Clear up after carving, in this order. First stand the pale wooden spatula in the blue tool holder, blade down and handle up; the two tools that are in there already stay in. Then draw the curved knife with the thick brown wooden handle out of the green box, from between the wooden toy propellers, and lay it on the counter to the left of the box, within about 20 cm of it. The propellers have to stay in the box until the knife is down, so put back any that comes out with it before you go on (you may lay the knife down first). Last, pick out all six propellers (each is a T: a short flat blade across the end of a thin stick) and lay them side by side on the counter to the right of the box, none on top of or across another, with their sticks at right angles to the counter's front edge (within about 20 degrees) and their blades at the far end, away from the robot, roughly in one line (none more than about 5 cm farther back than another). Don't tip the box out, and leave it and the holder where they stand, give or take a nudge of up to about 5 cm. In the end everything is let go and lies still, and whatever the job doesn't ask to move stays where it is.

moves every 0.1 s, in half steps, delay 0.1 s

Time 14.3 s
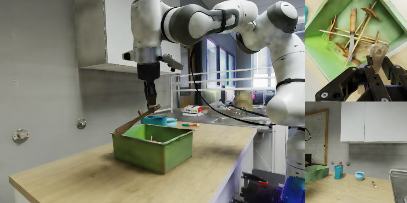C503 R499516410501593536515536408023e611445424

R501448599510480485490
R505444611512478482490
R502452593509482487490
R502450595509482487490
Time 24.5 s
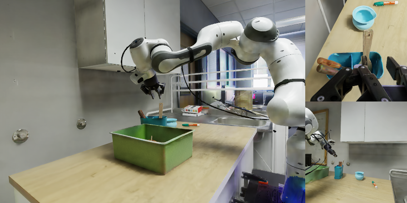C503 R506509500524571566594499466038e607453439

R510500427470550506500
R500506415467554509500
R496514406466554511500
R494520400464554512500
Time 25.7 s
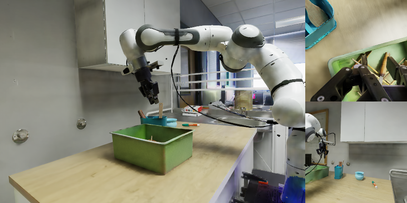C503 R503516464533594509553490416038e595459440

R509556450485538512500
R514542459489528507500
R517536462493524504500
R515532465495520503500
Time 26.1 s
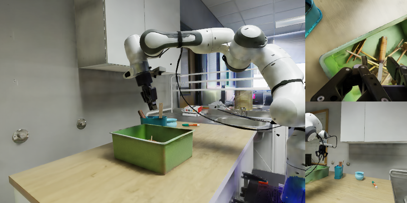C503 R501522459526597497540487409038e600459443

R516528467495518503500
R519526470497518503500
R520524474496516501500
R521522476496516501500
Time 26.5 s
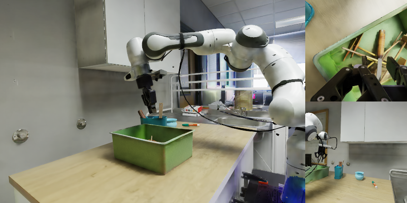C503 R500526456522597493534485407038e602459444

R520522474498516501500
R521516476498514501500
R522512480499512498500
R523506484501508496500
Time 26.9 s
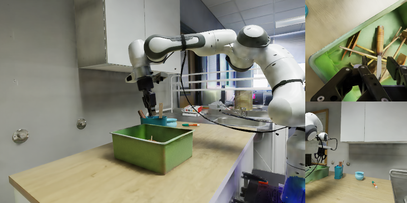C503 R500528454519598490531484406038e604458445

R523504486501508496500
R521502486501506496500
R521502486501506496500
R518502491501506498500
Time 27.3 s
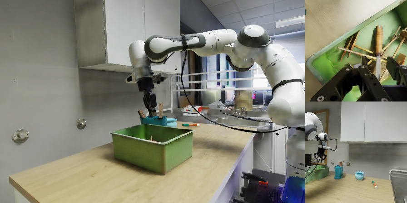C503 R501529453520597489529484406038e605458445

R513500494
R508500498
hold
hold
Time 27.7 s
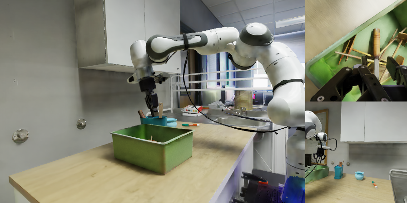C503 R503529453521597490527484405038e607456444

hold
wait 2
R502518491
R506536484
R516560473
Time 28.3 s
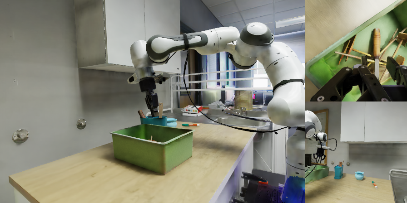C503 R503530452520597490527485405038e607456444

R522578465498502501500
R522574467
R524578467
R524580467500502500500
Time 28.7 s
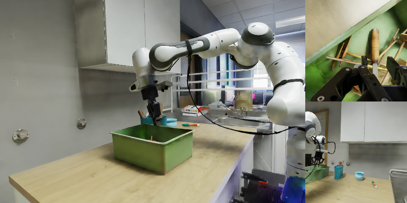C503 R505540448520597489526484405038e609456445

R522578467e509492495
R522582473e505496497
R520578480
R518572489
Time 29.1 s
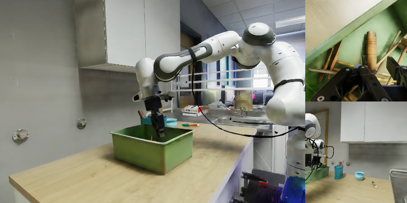C503 R509552443520597487525482405038e611456446

R514560496
R509548502
R503540505506498500500
R499534504506498500500
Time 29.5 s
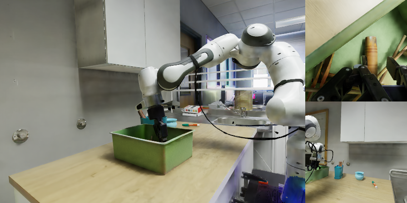C503 R512561441520597486523481405038e611456446

R497528505506498500500
R497526503506496500500
R494524502504496501500
R494524500504496501500
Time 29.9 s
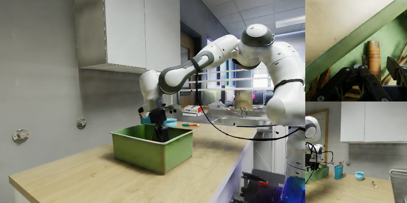C503 R513565441520597486523481404038e611457447

R492526500504496501500e485504500
R490522501504496501500
R490516501504494501500
R490508501504494501500
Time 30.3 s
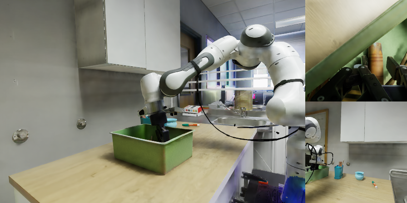C503 R514568441520597485522481404038e611457447

R488504501506494500500
R488504501506494500500
R488504501506494500500
R490502501504494501500
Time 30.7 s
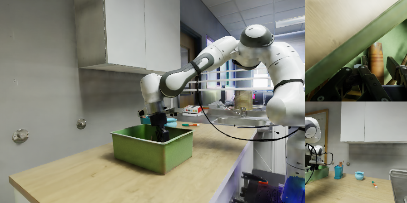C503 R514569440520597486523482404038e611457447

R492500502
R495498505
R496496507
R498496507
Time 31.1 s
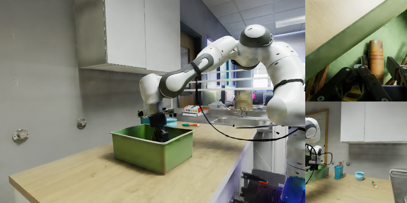C503 R513569440520597488525483405038e610457446

R499496502
R500498500
hold
hold
